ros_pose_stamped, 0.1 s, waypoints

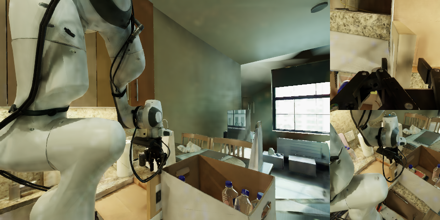R 393 80 252, 1 -1 -100, 8 100 -1, 46. Camera -105 -348 547, 81 59 0, 59 -81 -2
pose: {position: {x: 0.3927, y: 0.0796, z: 0.2517}, orientation: {x: 0.042, y: 0.999, z: -0.005, w: 0.003}}
gripper: {position: 0.0459}

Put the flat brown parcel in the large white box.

pose: {position: {x: 0.3919, y: 0.0859, z: 0.2236}, orientation: {x: 0.043, y: 0.999, z: -0.006, w: -0.001}}
gripper: {position: 0.0462}
